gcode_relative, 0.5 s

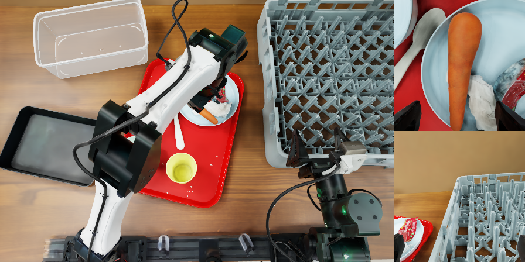R 244 -239 193, 100 8 -5, 8 -99 -11, 95. L 380 17 97, 10 14 -98, 75 -66 -2, 61. Camera 61 27 789, 31 0 -95, -1 -100 0

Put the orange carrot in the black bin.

T2 G91 G1 X14.5 Y14.5 Z-40.3 A1.7 B2.5 C0.6 S58.5
